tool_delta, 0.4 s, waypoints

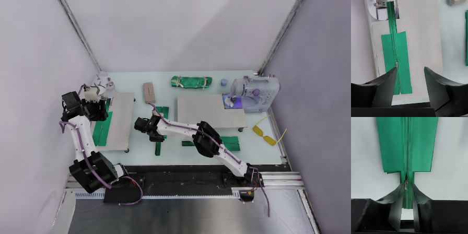R -119 927 405, 1 93 38, 100 0 -3, 16. L -398 754 472, 6 72 69, 100 -1 -8, 54. Camera 958, -2 86 51, 100 2 0

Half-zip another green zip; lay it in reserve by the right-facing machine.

R496502504498499500501 L500500500500500500501
